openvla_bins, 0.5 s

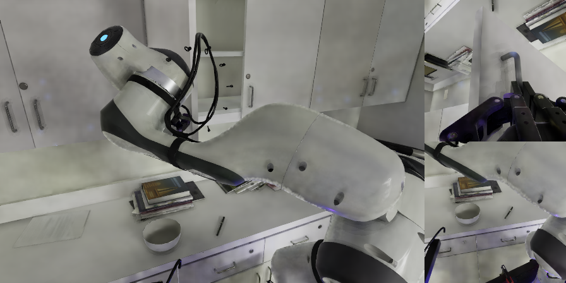R -98 -31 709, 23 40 89, -95 -11 29, 9. Camera 837, 0 -93 -36

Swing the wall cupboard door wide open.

126 128 127 127 128 128 0
